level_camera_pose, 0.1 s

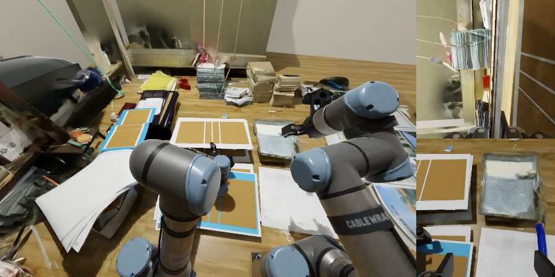R 326 458 439, 2 86 51, 100 0 -3, 88. L 17 779 671, -11 12 99, 1 99 -12, 12. Camera 894, -1 73 68, 100 1 0
R581614360502586551600500497088 L504695418489512599501599488012

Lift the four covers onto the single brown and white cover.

L504698420488523597499597477000
